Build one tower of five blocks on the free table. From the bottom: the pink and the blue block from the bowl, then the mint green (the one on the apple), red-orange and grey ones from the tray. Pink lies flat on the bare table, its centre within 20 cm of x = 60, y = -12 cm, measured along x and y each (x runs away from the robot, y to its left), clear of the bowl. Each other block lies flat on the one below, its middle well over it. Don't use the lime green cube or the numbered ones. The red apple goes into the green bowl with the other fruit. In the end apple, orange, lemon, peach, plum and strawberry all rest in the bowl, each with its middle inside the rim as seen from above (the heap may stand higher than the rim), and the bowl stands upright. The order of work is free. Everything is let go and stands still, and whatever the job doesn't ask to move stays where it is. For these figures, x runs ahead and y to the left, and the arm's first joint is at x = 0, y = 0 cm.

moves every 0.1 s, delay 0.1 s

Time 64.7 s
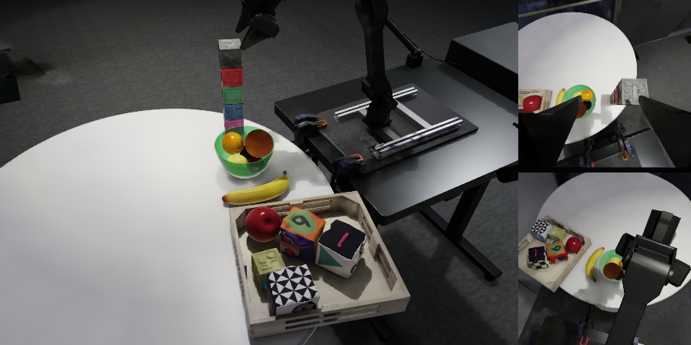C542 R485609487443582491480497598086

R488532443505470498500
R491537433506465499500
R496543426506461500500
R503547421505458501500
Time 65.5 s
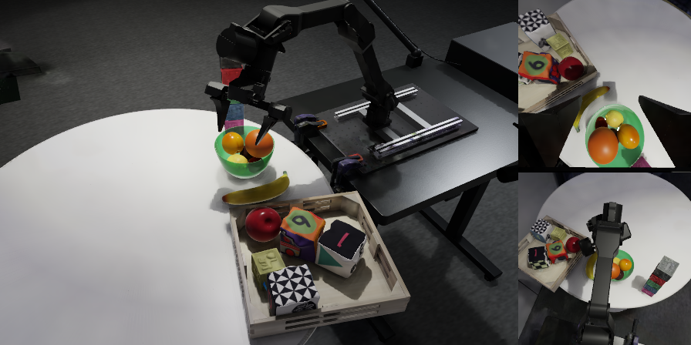C542 R488645428475584452405488527086

R528540446499467505500
R527534457499473504500
R522526469499480503500
R513515482499488502500
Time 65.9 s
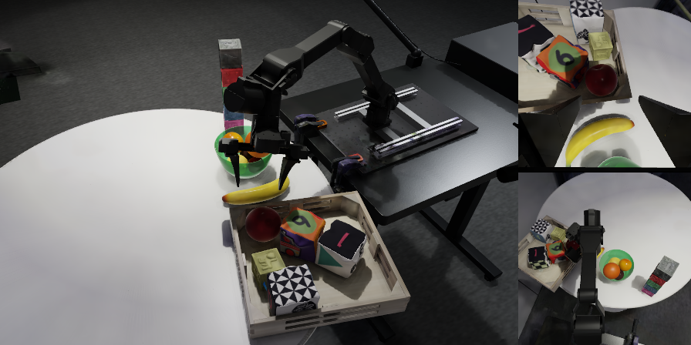C542 R499659410492582443402483489086

R505506493500495500500
R501502499
hold
hold
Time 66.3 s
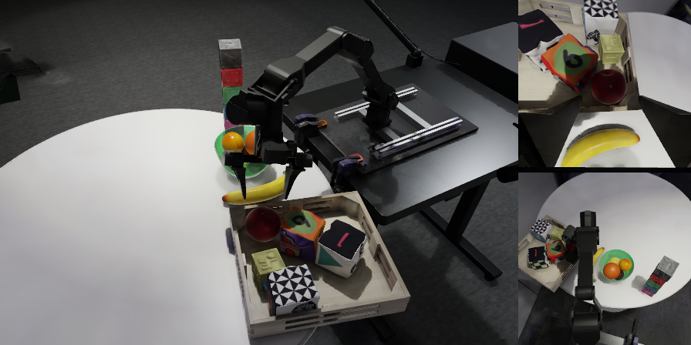C542 R500660409494582443403483485086

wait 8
R499505497
R499509494
R499511492
R500512492
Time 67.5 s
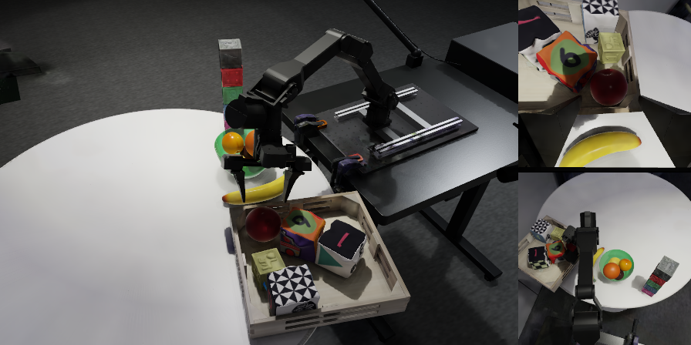C542 R500663407494582443403483485086

R499511491
R499511492
R499510492
R498511491
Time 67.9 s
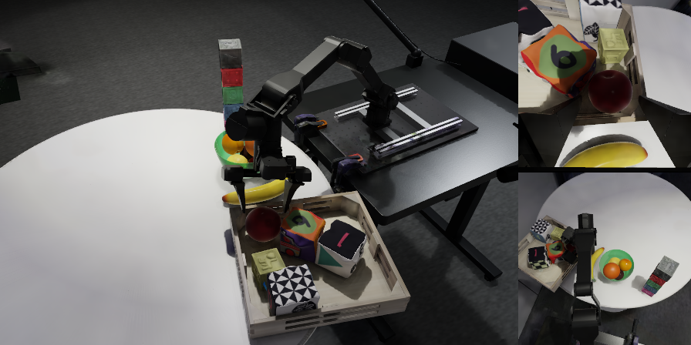C542 R500668404494582443403483485086

R499511492
R499509493
R499508494
R500505496
